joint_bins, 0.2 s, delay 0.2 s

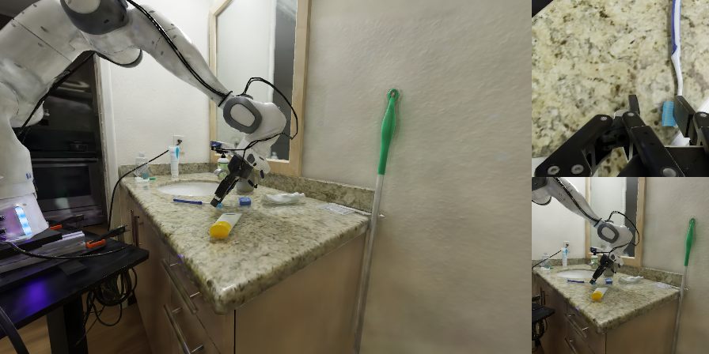R joints -45 38 -13 -95 15 98 6, 324 -415 25, -19 52 -83, 95 31 -2, 34. Camera -185 -800 201, 91 39 -15, 40 -92 3

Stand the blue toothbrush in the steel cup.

133 122 129 119 132 133 135 102
